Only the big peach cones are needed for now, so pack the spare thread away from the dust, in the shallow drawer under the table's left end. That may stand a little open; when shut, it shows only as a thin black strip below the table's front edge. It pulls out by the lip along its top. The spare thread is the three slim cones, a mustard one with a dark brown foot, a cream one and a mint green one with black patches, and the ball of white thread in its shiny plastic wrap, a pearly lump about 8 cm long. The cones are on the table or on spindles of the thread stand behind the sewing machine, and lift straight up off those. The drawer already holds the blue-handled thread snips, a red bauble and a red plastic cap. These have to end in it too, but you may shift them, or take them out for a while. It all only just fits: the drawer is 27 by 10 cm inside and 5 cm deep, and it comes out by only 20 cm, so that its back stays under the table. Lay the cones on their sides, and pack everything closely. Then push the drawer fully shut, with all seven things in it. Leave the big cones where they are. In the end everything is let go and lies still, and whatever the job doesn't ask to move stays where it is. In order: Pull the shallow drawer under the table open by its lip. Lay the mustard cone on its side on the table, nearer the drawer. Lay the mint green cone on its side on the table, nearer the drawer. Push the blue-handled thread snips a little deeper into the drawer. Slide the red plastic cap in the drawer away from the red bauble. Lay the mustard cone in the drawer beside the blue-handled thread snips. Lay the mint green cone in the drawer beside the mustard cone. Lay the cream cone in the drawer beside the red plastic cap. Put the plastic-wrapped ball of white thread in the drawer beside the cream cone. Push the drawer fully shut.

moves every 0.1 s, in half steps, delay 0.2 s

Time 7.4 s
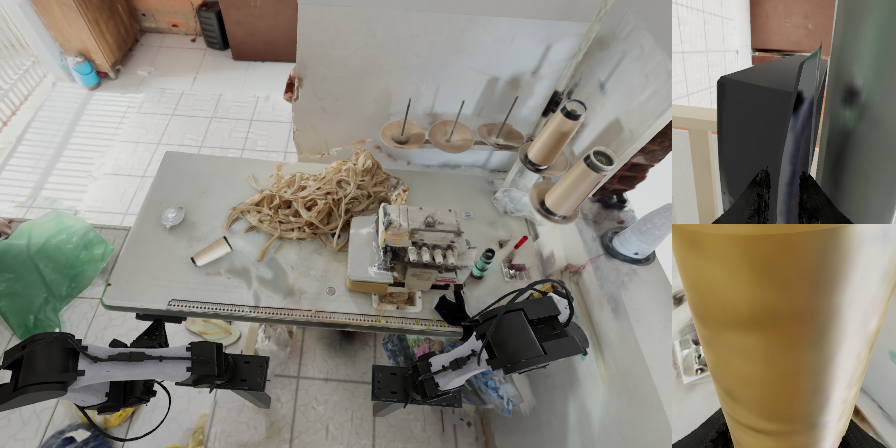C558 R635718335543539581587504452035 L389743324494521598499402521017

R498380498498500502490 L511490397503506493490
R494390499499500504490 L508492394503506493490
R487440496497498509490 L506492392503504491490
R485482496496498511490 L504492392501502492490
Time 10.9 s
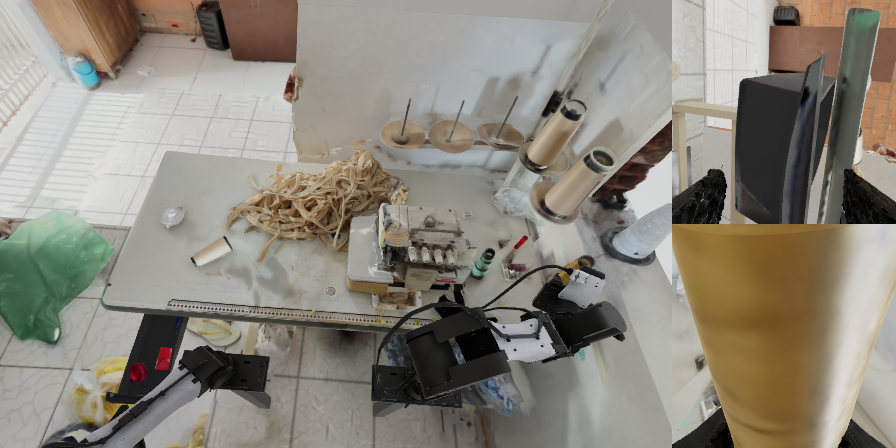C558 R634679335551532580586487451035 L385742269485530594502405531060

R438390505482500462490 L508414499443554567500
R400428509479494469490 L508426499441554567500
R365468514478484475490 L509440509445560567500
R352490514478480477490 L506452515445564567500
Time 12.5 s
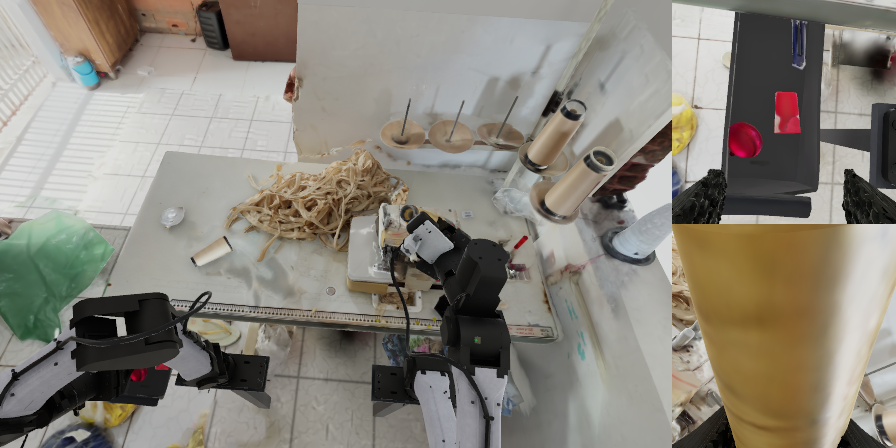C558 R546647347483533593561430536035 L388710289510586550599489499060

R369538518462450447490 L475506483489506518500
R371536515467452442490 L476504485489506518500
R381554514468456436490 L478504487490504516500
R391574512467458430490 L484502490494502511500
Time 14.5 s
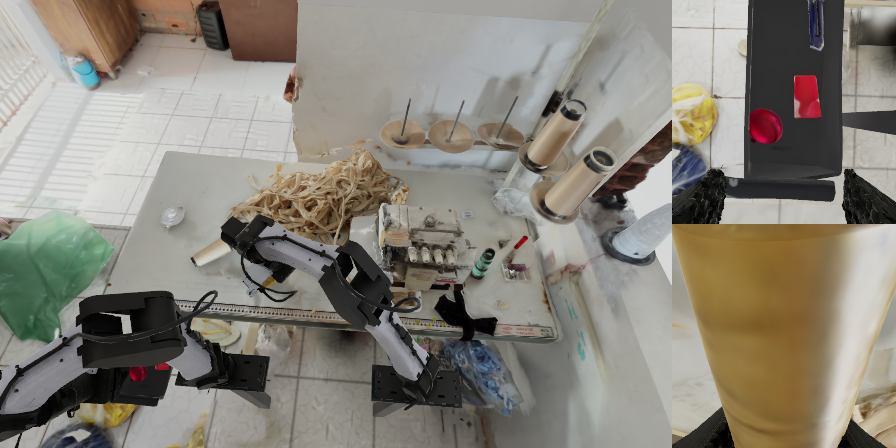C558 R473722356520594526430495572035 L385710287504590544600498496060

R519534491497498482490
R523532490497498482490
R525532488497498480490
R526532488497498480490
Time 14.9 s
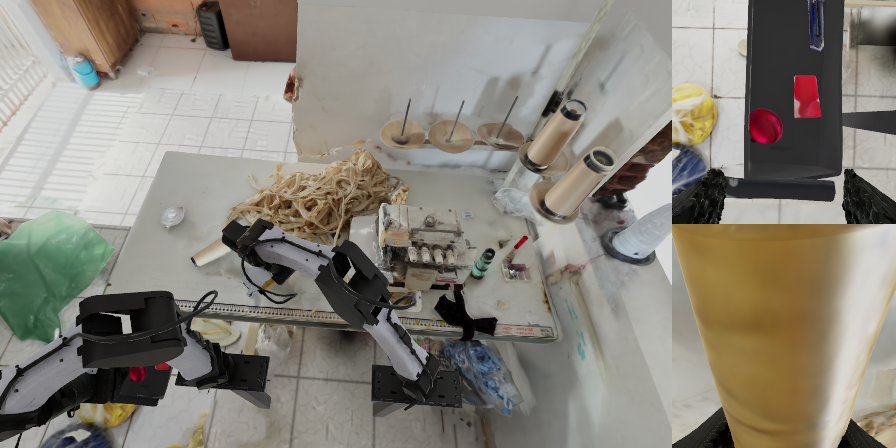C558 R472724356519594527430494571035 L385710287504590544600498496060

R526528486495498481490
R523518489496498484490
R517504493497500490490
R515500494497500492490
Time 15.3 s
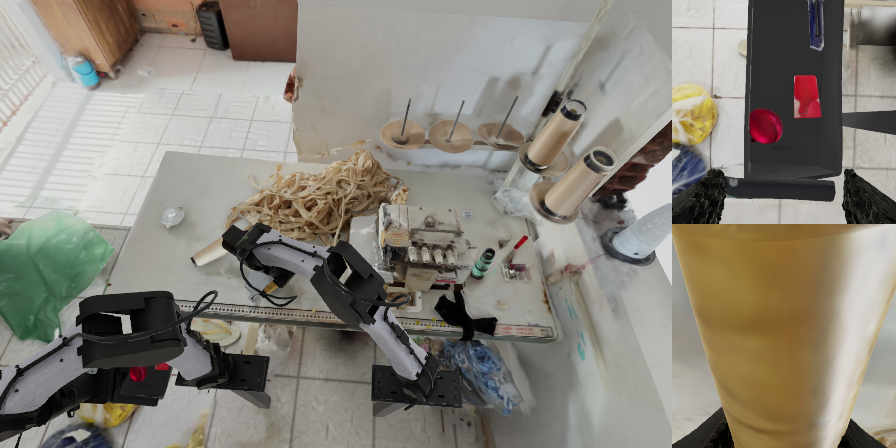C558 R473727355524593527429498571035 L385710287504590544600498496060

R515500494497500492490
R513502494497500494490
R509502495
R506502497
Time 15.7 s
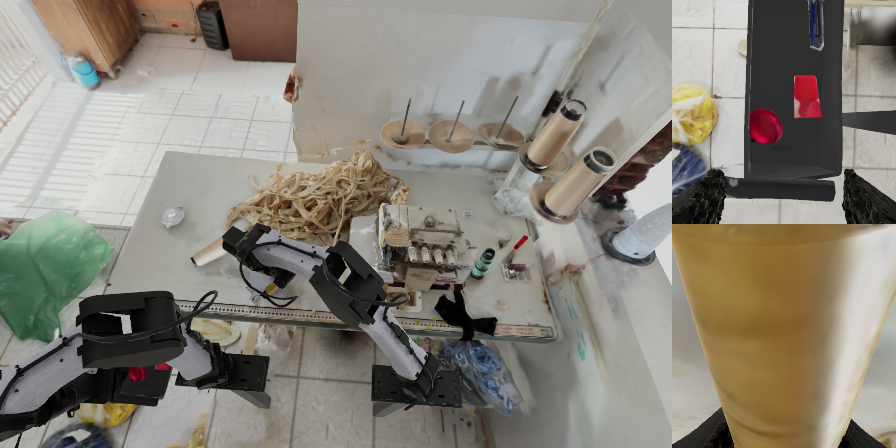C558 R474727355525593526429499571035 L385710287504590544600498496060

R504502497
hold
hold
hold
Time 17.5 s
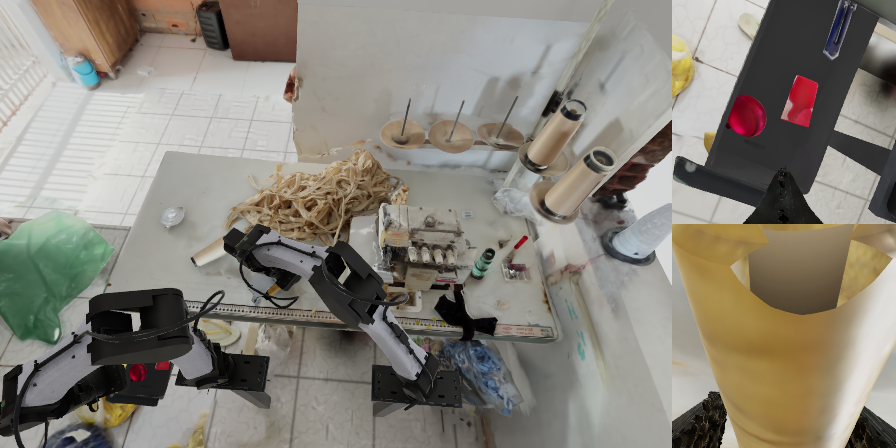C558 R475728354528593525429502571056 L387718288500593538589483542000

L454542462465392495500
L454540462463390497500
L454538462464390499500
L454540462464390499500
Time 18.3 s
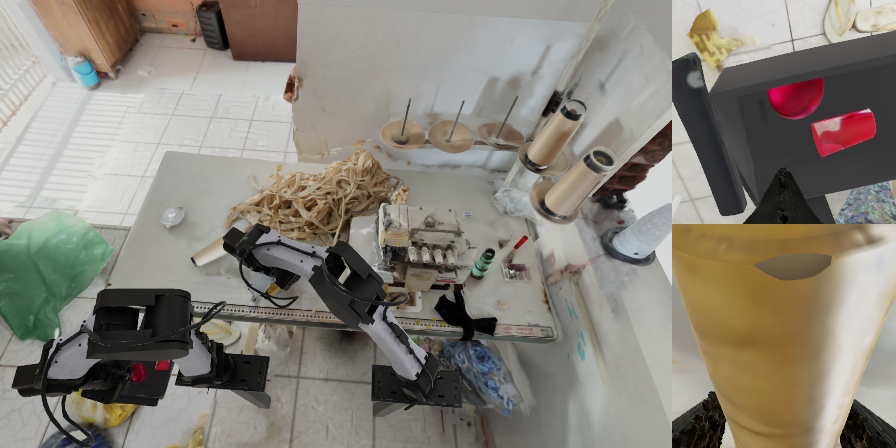C558 R475727355527593526429501571056 L385732286500600510514490599000

R498474488498500498500 L460570476484474517500
R496446476497502496500 L458570476487484518500
R487408466 L457562484487488520500
R481384456498506498500 L458556490489486520500
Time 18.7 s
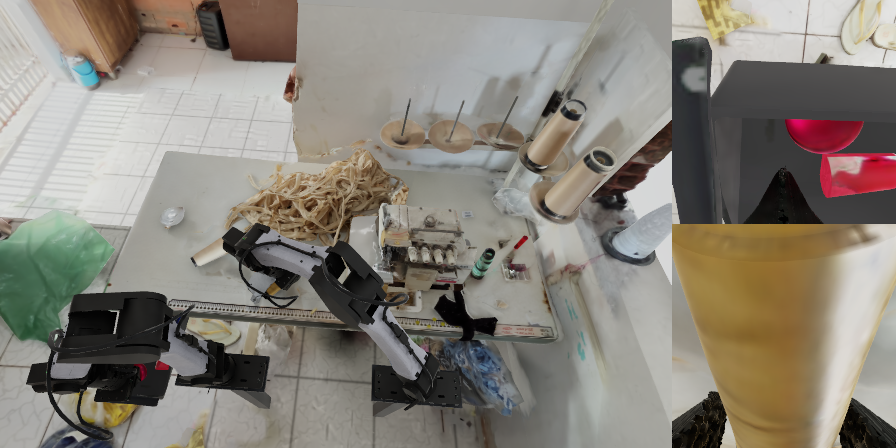C558 R474725354527593526429502570056 L386743286504600506497494600000

R504366457500526512509 L461538510495478519500
R534360460502544526509 L463524526501472518500
R580362466499566536505 L466512542509472517500
R597344473502580552500 L469506551514474514500
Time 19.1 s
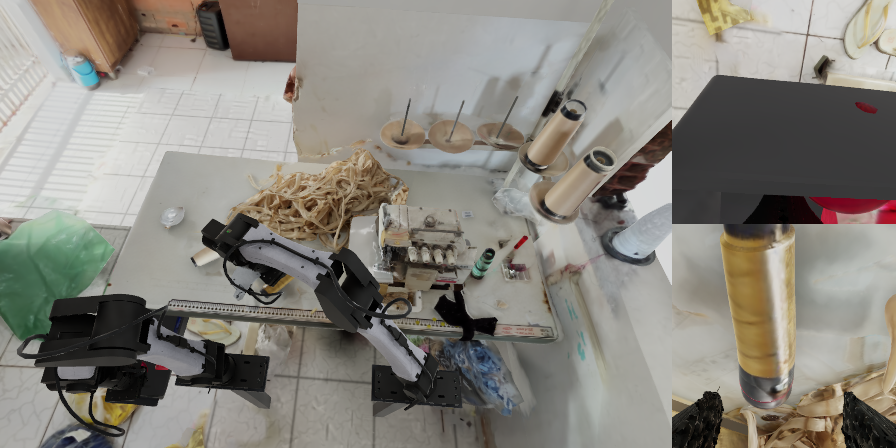C558 R468710351524593527431497572062 L386750287504600506492495600000

R610342481503590560500 L473504561520480511500
R611354485504592564500 L476504568524486511500
R600374481504590564500 L476502572528490512500
R592386478502588566500 L476502572528492512500
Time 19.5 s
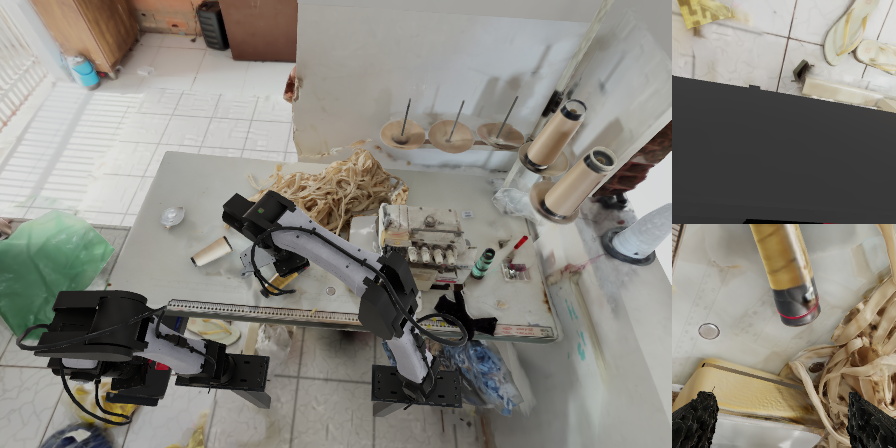C558 R484684349509596526468479592064 L385751297503599514483487598000

R590392480504586568500 L477502564524492513500
R588394483504586570500 L478502554520494511500
R558428485502562552500 L477502534514494512500
R526460486499538536500 L474502518508494513500
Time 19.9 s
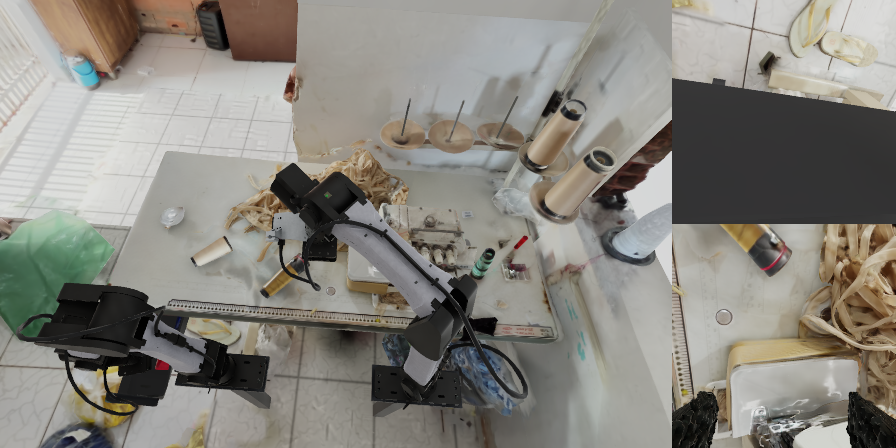C558 R500667348492595530516471595064 L386751307504597525481476595000

R500492490497518521500 L473502508504494514500
R493500495496510515500 L474504504502496514500
R491498495498506514500 L474504504502496514500
R493494497500506512500 L476504504502498514500
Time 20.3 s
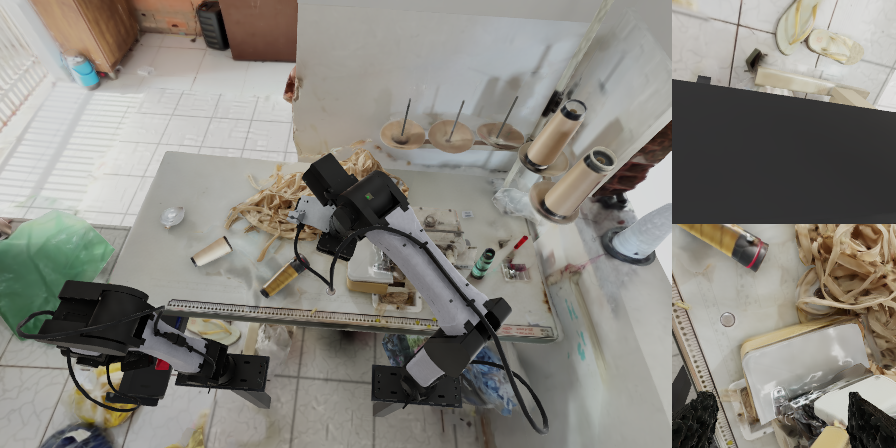C558 R504662346488594532532474591064 L386751309504596528480474594000

R494494499502504512500 L476502504502498512500
R494488503505502509500 L478500501501500510500
R497486505505502509500 L482500501501500508500
R497486507507500507500 L490500500
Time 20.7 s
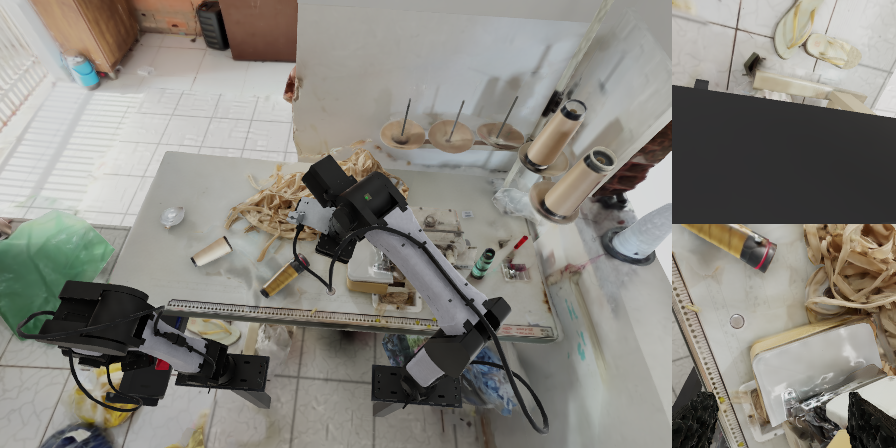C558 R504663345486595529534477591064 L385751309501596528479472594000

R499492506505500503500 L494500499
R499496506 L500500500
R499500504 L502500500
hold
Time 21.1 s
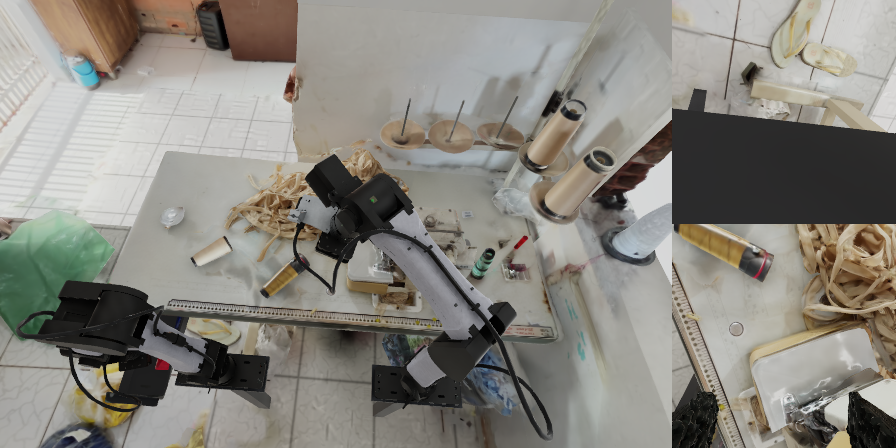C558 R503662345483593531535476590064 L383751310498596529480472594000

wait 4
R535484503500526514500 L503500510
R571466503500552528500 L505500519504502499500
R606462502500576538500 L505500518
R616462493498586543500 L502500512
R610474492496588543500 L507482493495496497500
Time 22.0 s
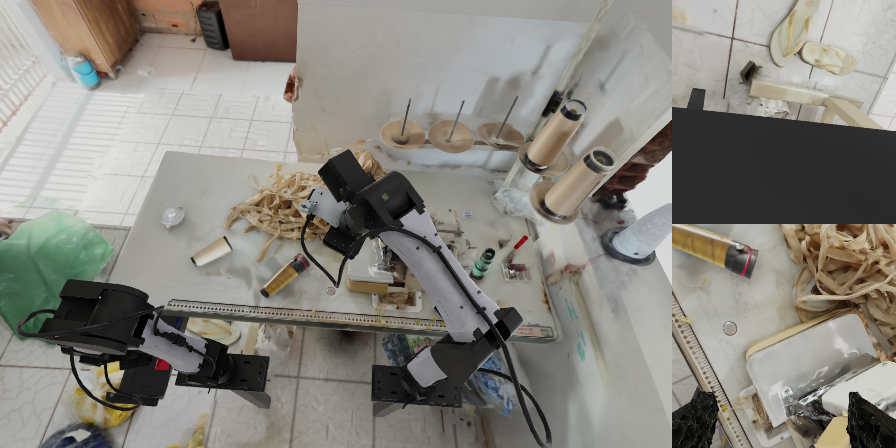C558 R510660347483592534550478584064 L384751311499596529481471594000

R603486497494588543500 L513464480489492494500
R599494499492588544500 L517440477486472486500
R597492500495588545500 L519420477483454480500
R593488500499586545500 L518416483478430473527
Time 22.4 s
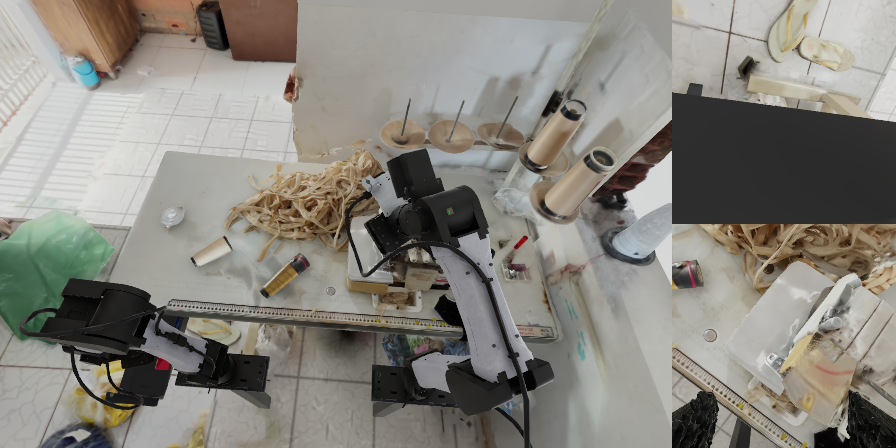C558 R534654347485588545590493544064 L385749311500596529477472593000

R591488500501586544500 L518420487475416467527
R591494500501586544500 L528442496474406463519
R594498504501586546500 L534462497474402463500
R596506504501586546500 L536476501472400462500
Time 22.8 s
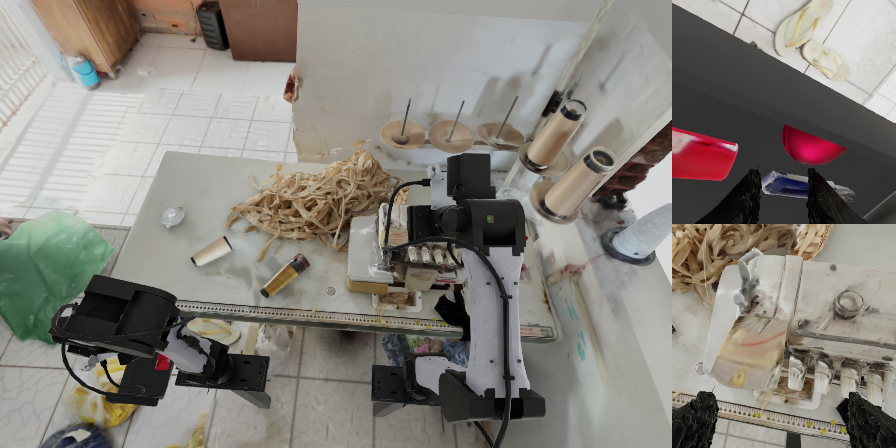C558 R552652348492586551599512496064 L387738312503597524444482581026

R596508506501584548500 L533476501472398464500
R597514510499584549500 L525476504473400466500
R599518515500584551500 L527480504473402466500
R604518521502582552500 L526484500475418467500
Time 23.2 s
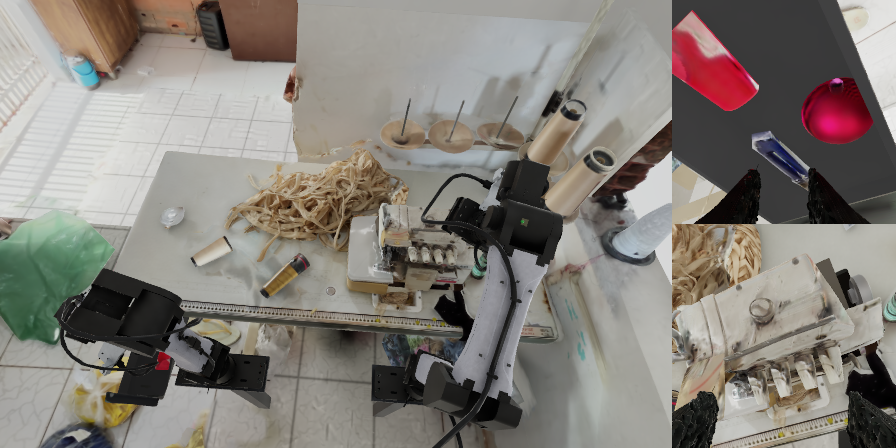C558 R571653347500585553581531450064 L392736315511597519412501548026

R610510520506584552500 L524488498477434471500
R616502521512584551500 L518488495481456481500
R621502522514584551500 L513486492486474488500
R610518520510582555500 L509486491489486492500
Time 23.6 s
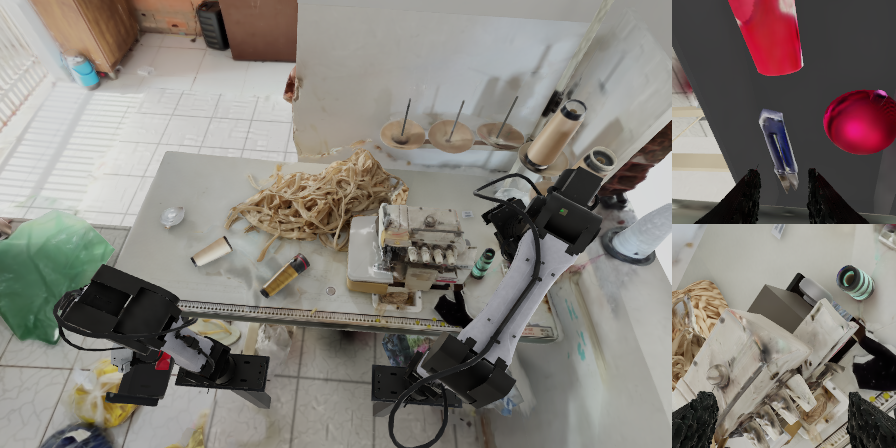C558 R591657348503586551540545420064 L394736317517597517402515516026

R600534519507578560500 L506486489491492493500
R565566516500570569500 L506486489491496493500
R541588516495566576500 L506486489491498493500
R516610514488560581500 L507488491491500495500
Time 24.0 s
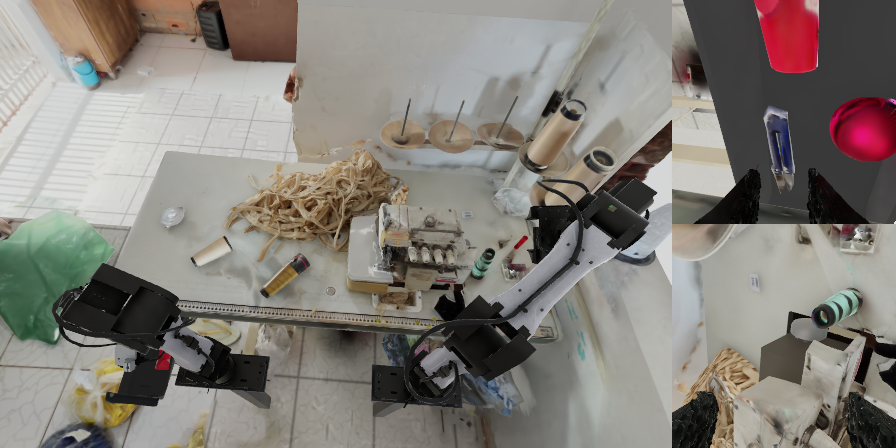C558 R607662349503586550496550414064 L395736317518597516402516510026

R503630510483558586500 L507492491493500497500
R497638507479556588500 L509496493495502497500
R496638503477556586500 L503498493
R494616503479550576500
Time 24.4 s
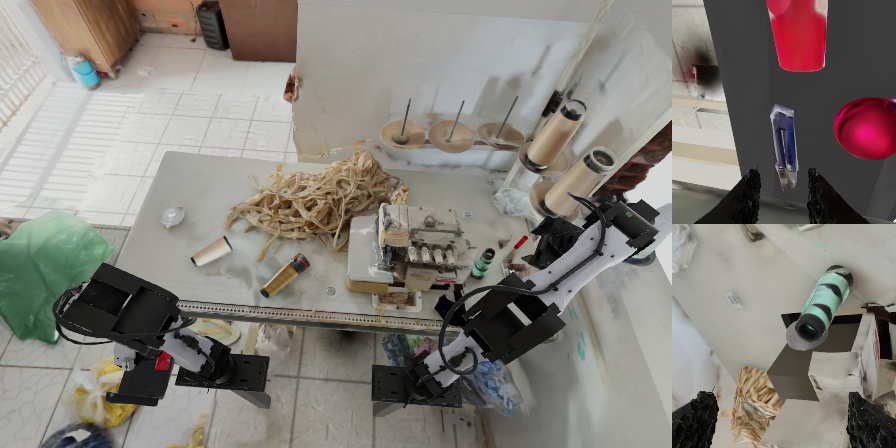C558 R613681350482588545449531420064 L396734317521597514402520509026

R490598500482542565500 L496498499
R484558500488526544500 L496500501
R480530501492516529500
R478512499495508521500
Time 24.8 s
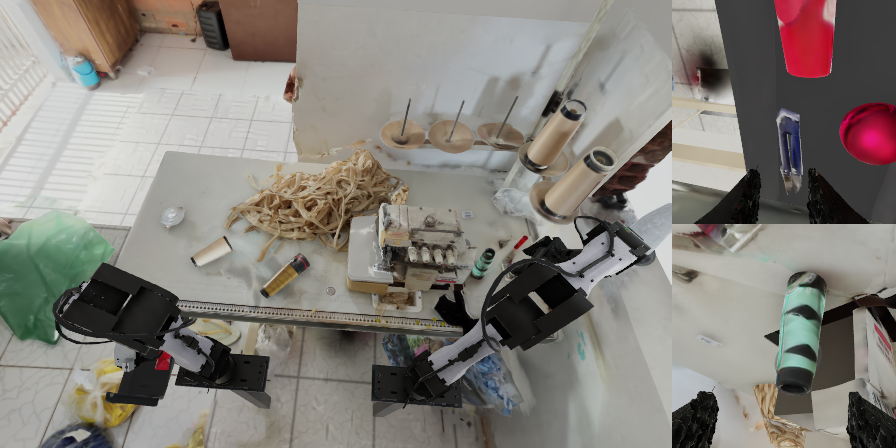C558 R615696350468585543429508430064 L396734316521597513402520509026

R477508497497506519500
R477510497496504517500
R477510497496504517500
R479510495494502515500
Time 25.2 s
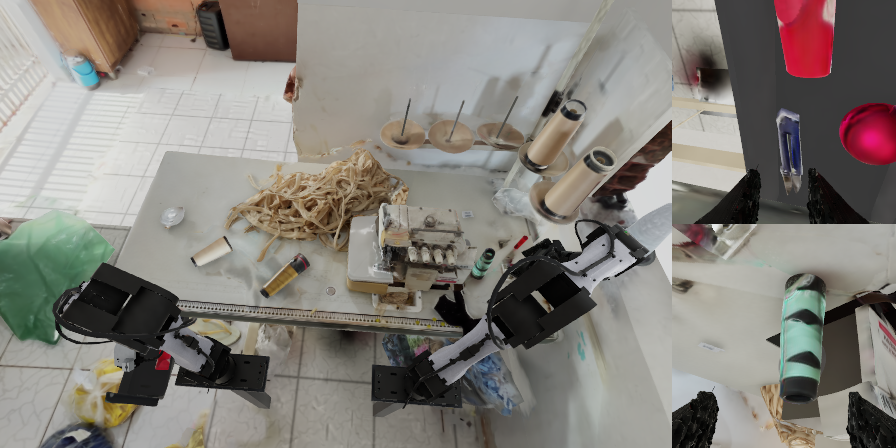C558 R616697350467584543426505433064 L396734316521597513402520509026

R483508494496502513500
R485506494496500511500
R485502494495500509500
R489500496497500507500
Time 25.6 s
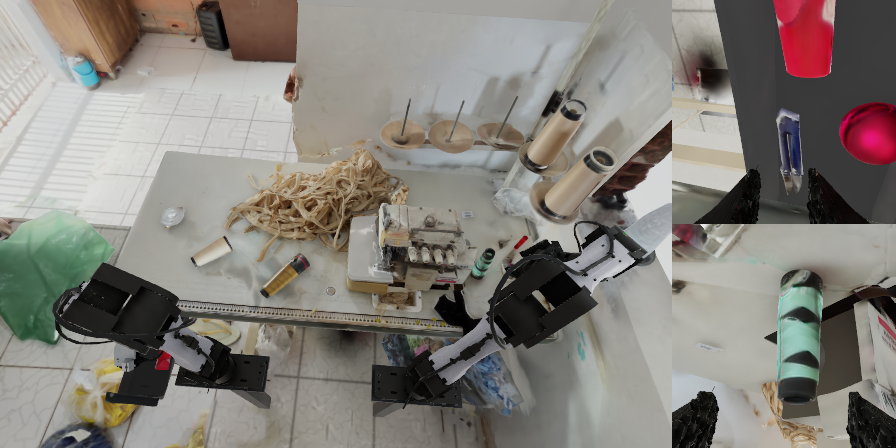C558 R615699351464582544425502434064 L396734316521597513402520509026

R493500497
R496500499
hold
hold
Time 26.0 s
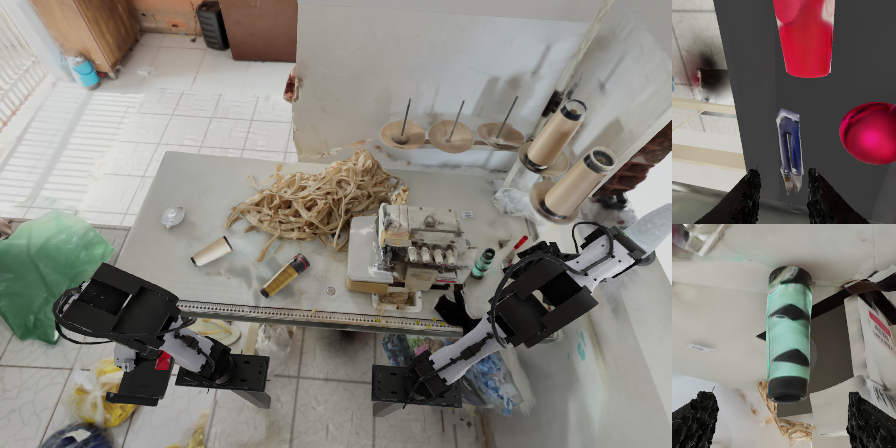C558 R613699350461582543425498434064 L396734316521597513402520509026

hold
R490522516502500498500 L493516505501496508500
R481544533501500496500 L489530510502494514500
R476558544503500493500 L492544511500492516500
R480554556508500487500 L500552510500492514500
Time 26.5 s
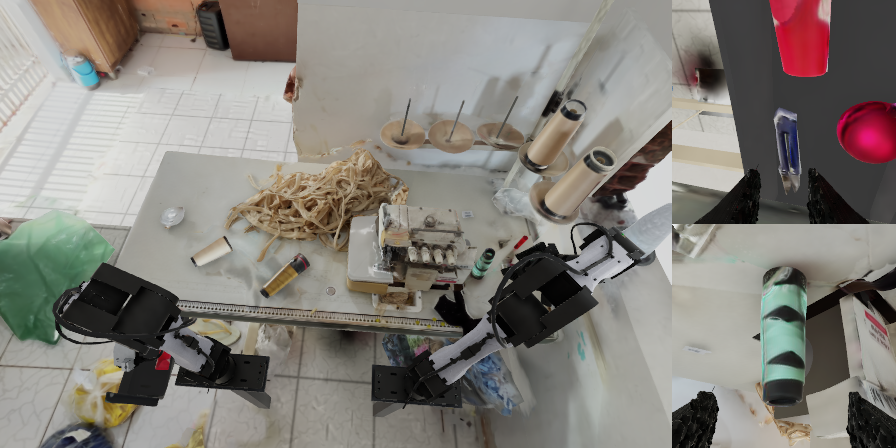C558 R611701350459581541424495435064 L395735317519597514402518509026

R490548556512502484500 L501552510500492512500
R498542553512502484500 L501554508500490512500
R503530548512502484500 L509556507497492507500
R503524544512500484500 L515556506496492503500
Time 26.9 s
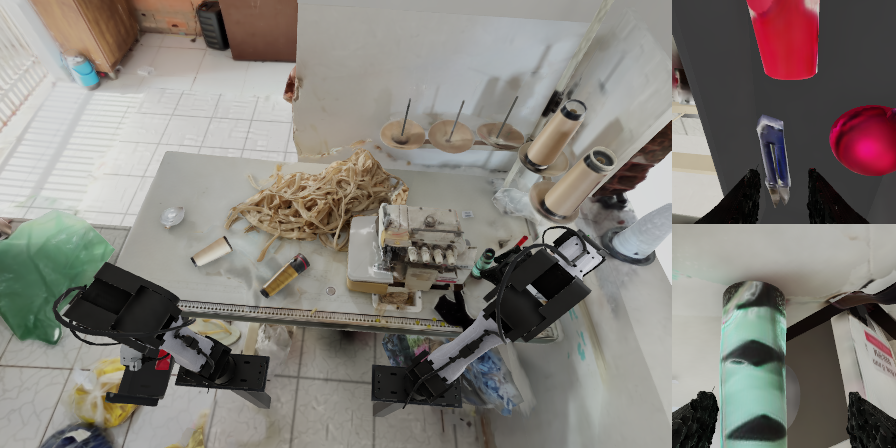C558 R603712354456581538425490434064 L395740318513598515401511509026

R507514533510500486500 L513550504498494500500
R512504526510500486500 L510544500498494500500
R518496524510500486500 L510540497498494498500
R515494520510500488500 L513538494496494499500
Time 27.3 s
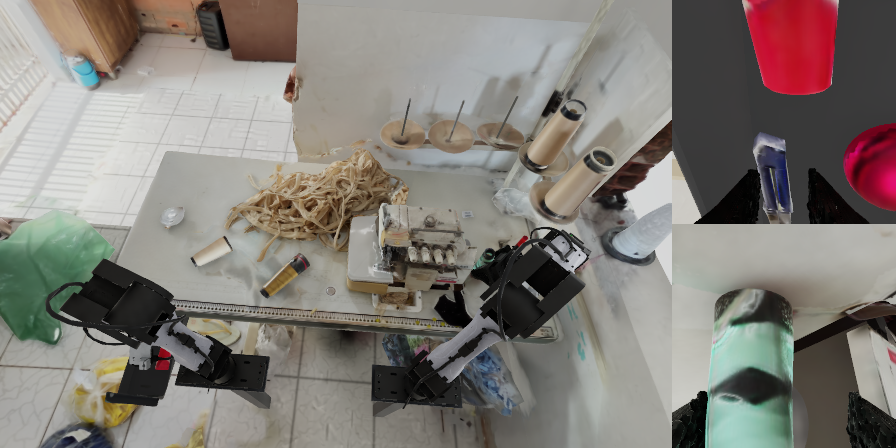C558 R601717357457582539425492434064 L396747320511598515401510508026

R513494518509498491500 L515530494495496497500
R511494517509498491500 L515522494495496497500
R510492515507498491500 L513516494497496496500
R508492511505498493500 L513516494497496496500
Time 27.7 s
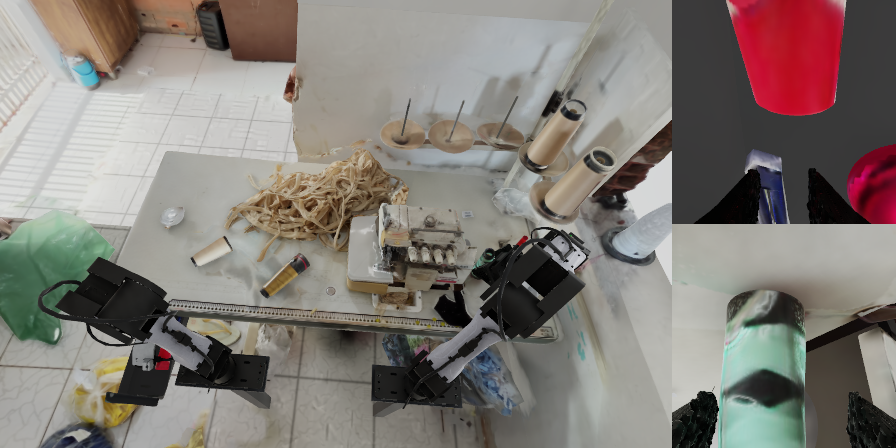C558 R602717358459582540424494435064 L396750320510598515401509508026

R505492507503500495500 L513516494497496496500
R505492503 L513516494497496496500
R503492504 L513516494
R502492502 L513516494
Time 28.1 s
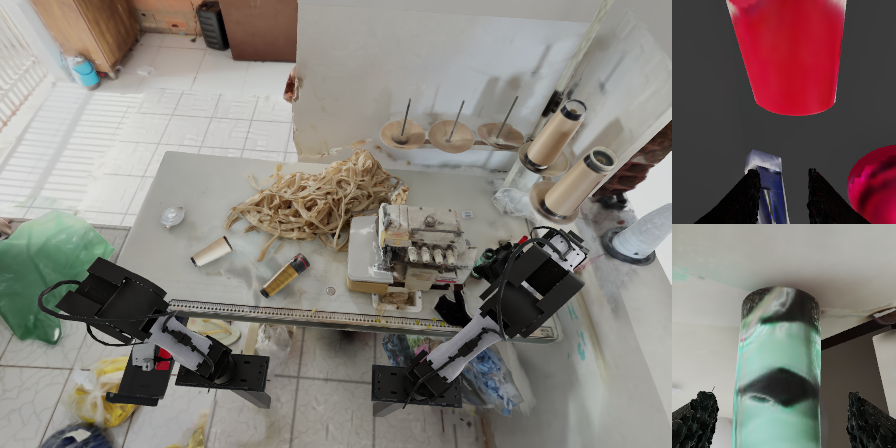C558 R603717359460582542425497434064 L396750320510598515401509507026

R502492502 L513516494
R502492500 L515516494
R502492500 L515516494
R502492502 L515516494
R502496500 L515516494
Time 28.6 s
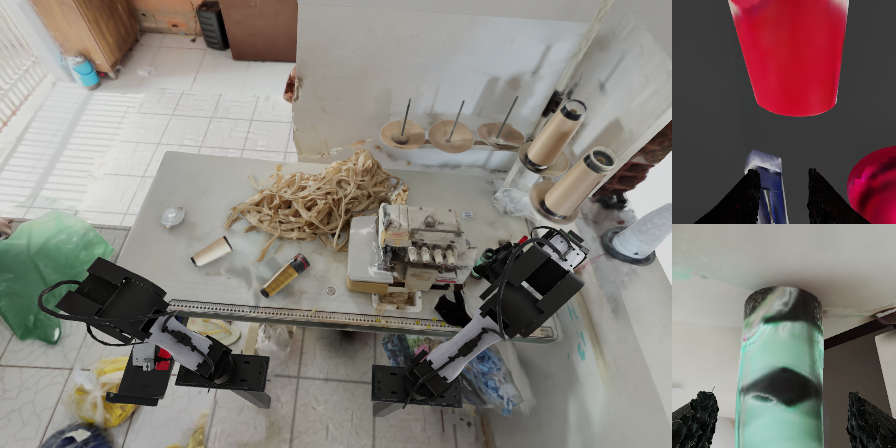C558 R603717359461582542425497434064 L396750320510598515401510507026

R500498500 L515516494
L515516492
L515516494
R500498500500500500460 L515516494
R500500500500500500460 L515516494
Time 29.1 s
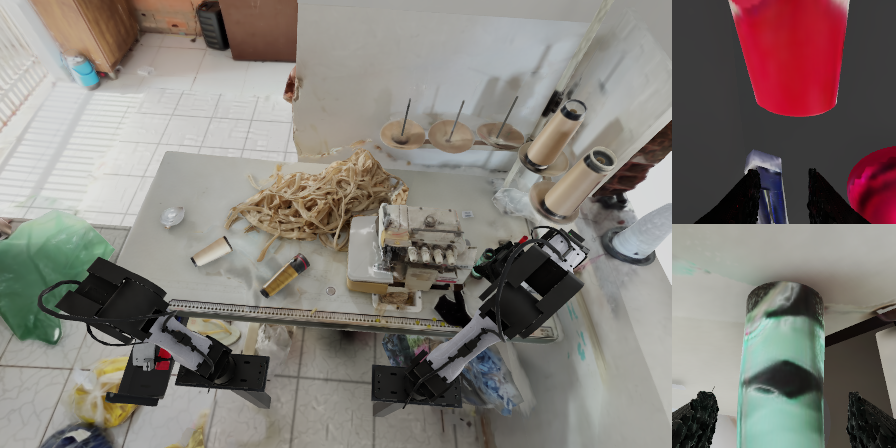C558 R603717359461582542425498434064 L396750320510598515401510506026

R500500500500500500460 L515516494
R500500500500500500473 L515516494
R500500500500500500474 L515516494
R500500500500500500474 L515516492
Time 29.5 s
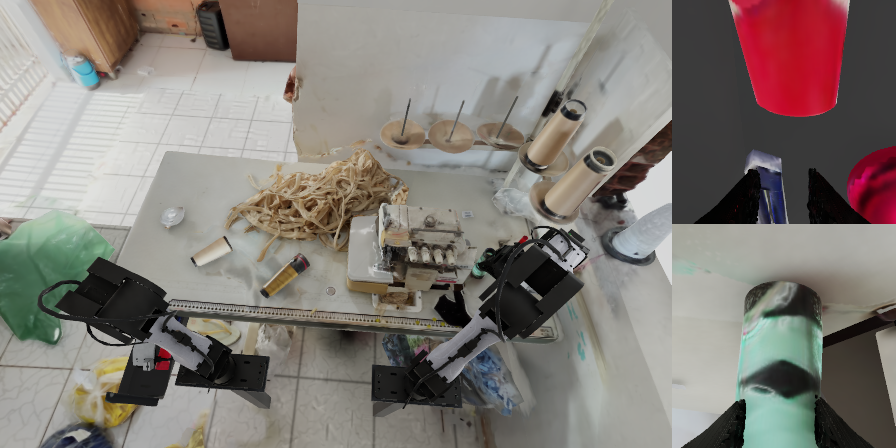C558 R603717359461582542425498434028 L396750320510598515401510506026

R495466497498500502490 L507512491497498496495
R491434493497500505490 L500508490497500496495
R491400491 L494508485
R488384488495500505490 L485508480
R486392488495500505490 L480508475496500501495
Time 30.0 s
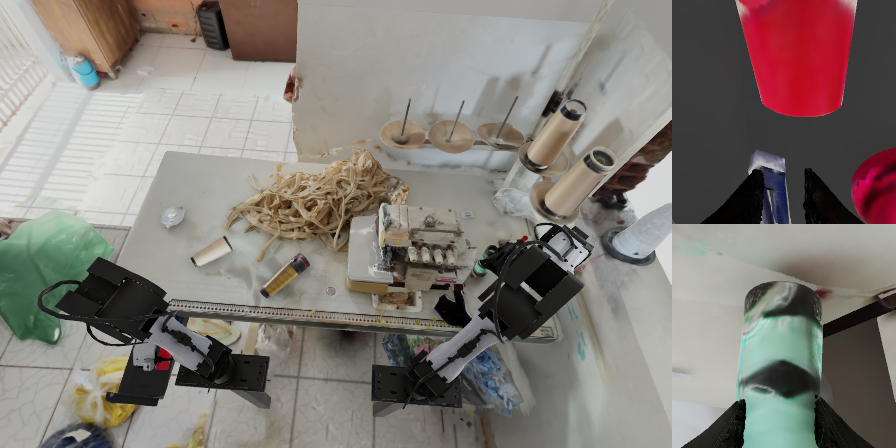C558 R604711360462582543425500434028 L397750320511598515401510506023

R488404488493500507490 L475508469494502503495
R483446484491500509490 L468508464493502505500
R483478482489500510490 L464508463491502505500
R481506481490500512490 L473506472493504505500
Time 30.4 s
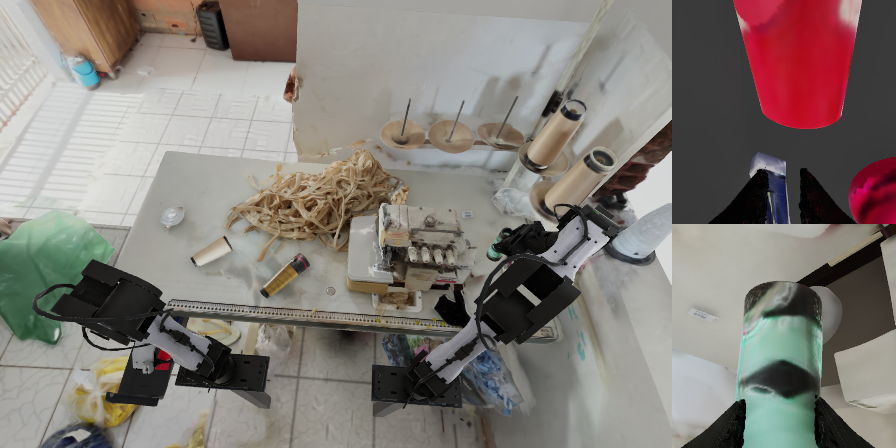C558 R606691362466582546425506434028 L395750318513598518401513504018

R485508484491500509490 L481502483493506505500
R490508487493500507490 L489488494496504503500
R492508489493500507490 L494476499
R495508491495500505490 L500470502500502502511
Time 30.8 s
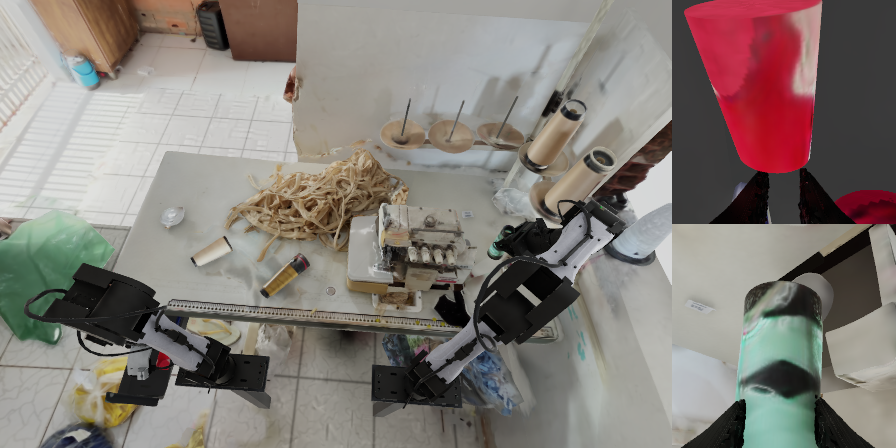C558 R605691361464582545425502434028 L394751315513598514401512504018

R497508492495500505490 L505464503500502502511
R499508496 L507468503500502502507
R501508496 L510476500
R504508497 L512484498
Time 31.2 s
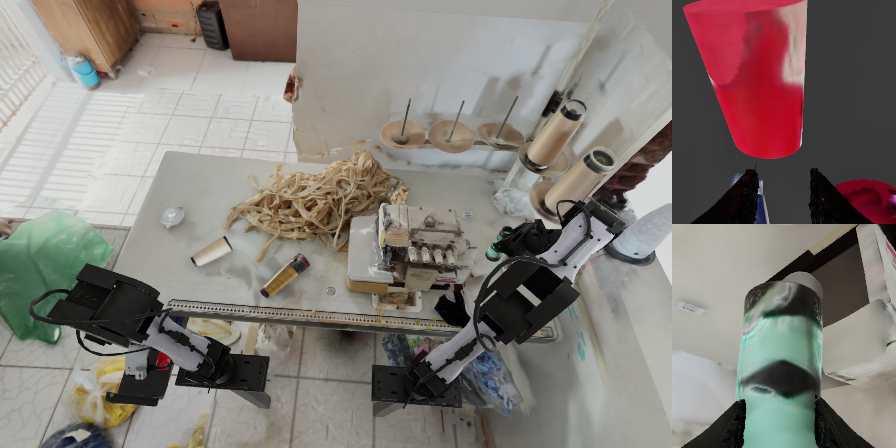C558 R603691360462582543425500434028 L393749315510598515401510505028

R504508499 L512488496
R502508502 L512488496
R502506502 L512488496
R504506501 L510488497
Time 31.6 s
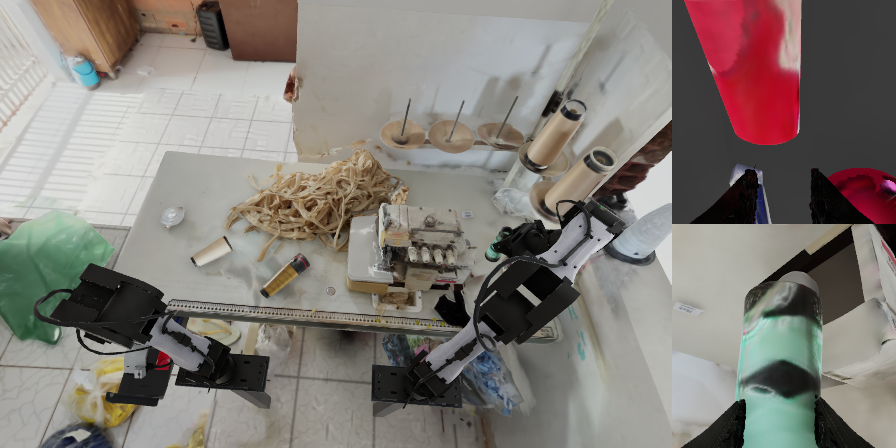C558 R603691360461582543425499434028 L393748315510598515401509505029

R504506499 L508492497
R502504500 L504496499
R502500500
hold
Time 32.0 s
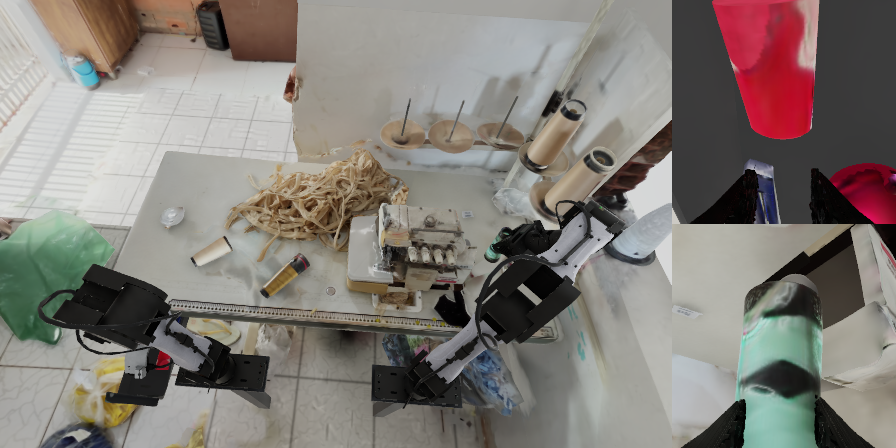C558 R603691360461582542425498434028 L394747315511598514401511505029

hold
L496500501
L496500501
L496500501
L496500501
L496500501
L496500501
L510504499499498490480
L523510494499496478480
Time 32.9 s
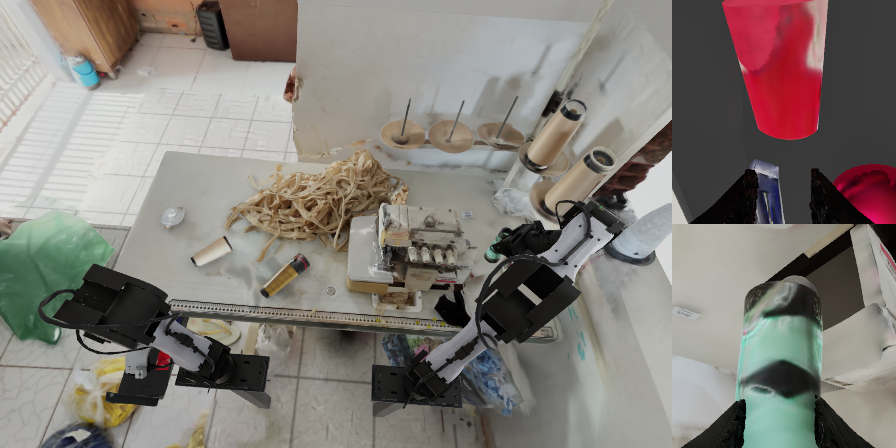C558 R603692360461582542425498434028 L395747315512598514401511506029

L526520496498496476489
L530530496499496478500
L528530500499496482500
L521526507500496488500
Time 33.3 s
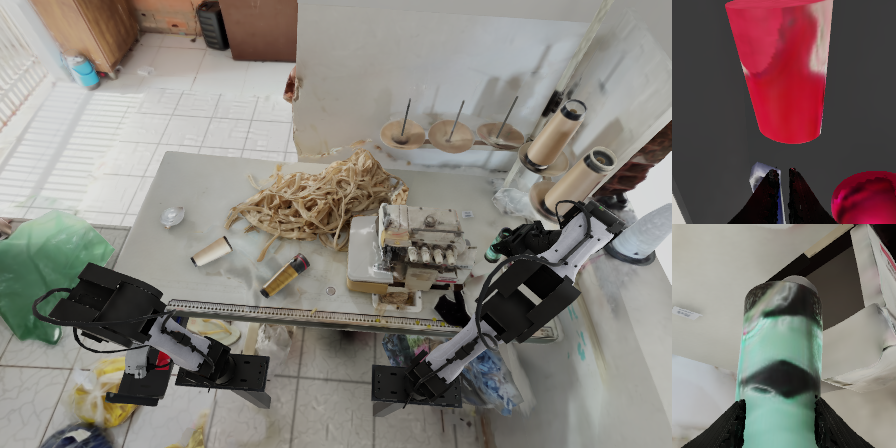C558 R603692360461582542425498434028 L396748314518598512402517505008

L514520512501498492500
L507516517503498493500
L497512519
L489512518
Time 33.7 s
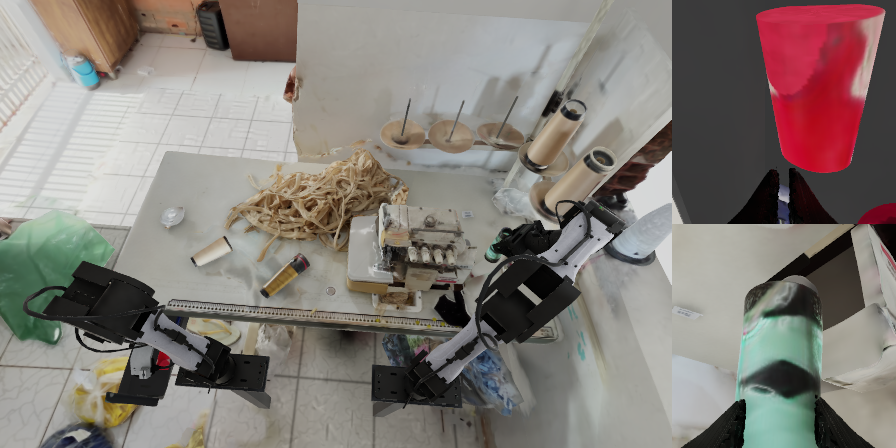C558 R603692360461582542425498434028 L398750314521597511402521504008

L482510517
L484510517
L494510513503500495500
L501510510503500495500
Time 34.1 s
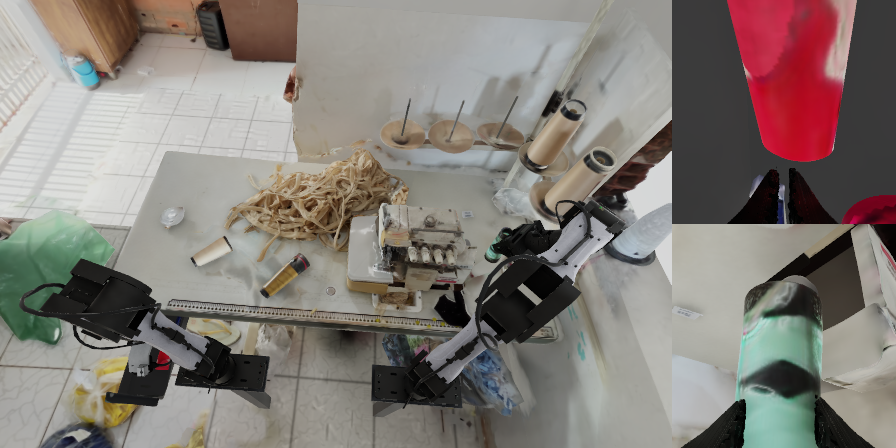C558 R603692360461582542425498434028 L396750316521597511402520504008

L509502505508502499521
L508492501510504502521
L507480505518508511512
L509468509523512519500
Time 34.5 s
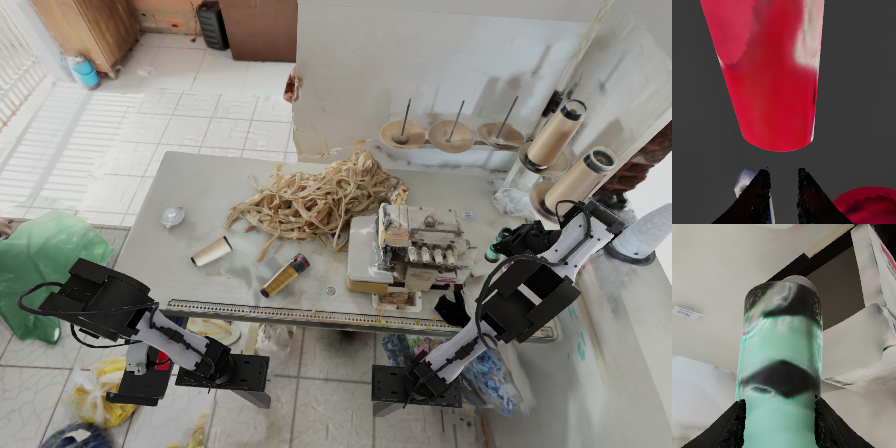C558 R603692360461582542425498434028 L394750316520597511402520504022

L507476509520510515500
L503492510515508508500
L503504508510506502500
L507508505508504501500
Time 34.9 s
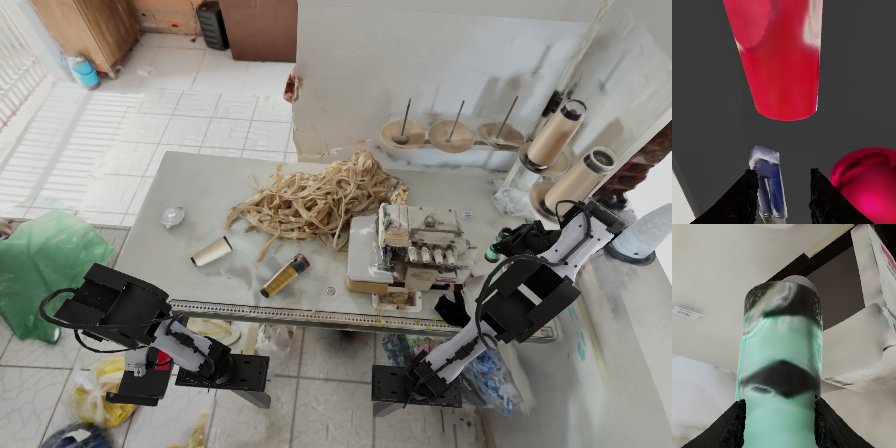C558 R603692360461582542425498434028 L394745317512598517401511508028

L507508505508504501500
L507508505508504501500
L503506506506502501500
L499504504
